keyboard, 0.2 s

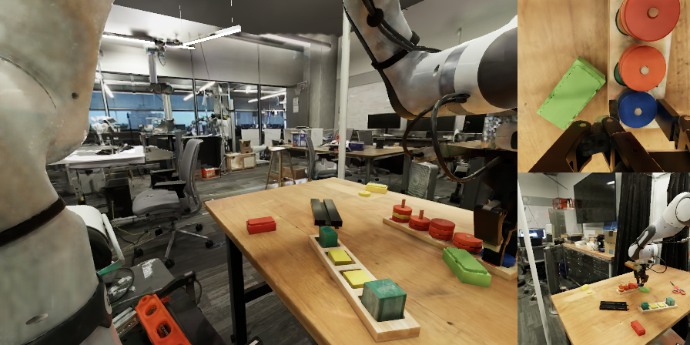R 383 211 306, 0 100 0, 94 0 34, 36. Camera 237, -1 21 98, 100 3 0

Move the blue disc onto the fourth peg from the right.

> a1 r6 x36
